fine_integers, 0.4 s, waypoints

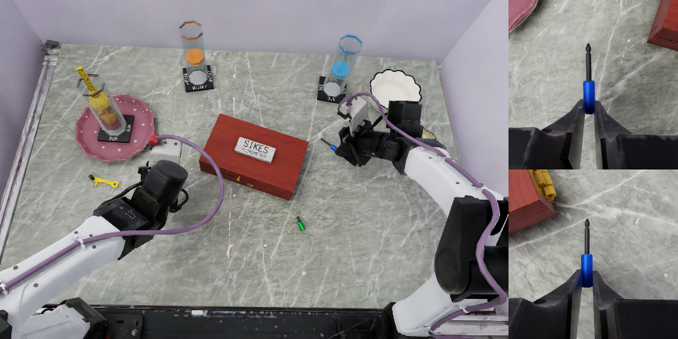R 418 -233 58, 48 56 -68, 76 -65 0, 10. L 300 177 76, 73 5 -68, -3 -99 -10, 10. Camera 11 12 851, 40 -4 -92, 1 -100 5
41843,-23281,5802,-23684,-10930,-10355,1019,29951,17731,7616,-28028,1056,-12200,1008

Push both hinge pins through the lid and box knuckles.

41925,-21032,4988,-19880,-14602,-9345,0,40708,15148,7071,-25962,12578,-13655,0
